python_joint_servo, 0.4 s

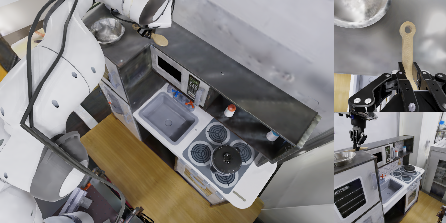R joints -1 23 15 -75 10 107 95, 689 197 386, 11 30 -95, 99 7 14, 21. Camera 272 -244 952, 34 29 -89, 65 -76 0
arm.servo_j([-0.021, 0.403, 0.270, -1.312, 0.181, 1.862, 1.659])
arm.gripper.move(0.021)

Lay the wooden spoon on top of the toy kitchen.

arm.servo_j([-0.020, 0.404, 0.274, -1.299, 0.149, 1.858, 1.699])
arm.gripper.move(0.000)
